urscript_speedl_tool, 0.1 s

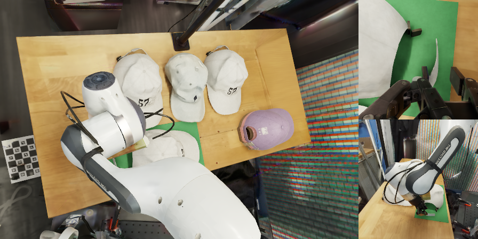R 100 835 -3, 20 86 -46, -95 6 -32, 33. Camera 886, 37 92 13, 93 -38 0

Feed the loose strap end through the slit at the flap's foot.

speedl(in_tool([0.000, 0.000, 0.000, 0.00, 0.00, 0.00]), a=5)
rq_move(155)
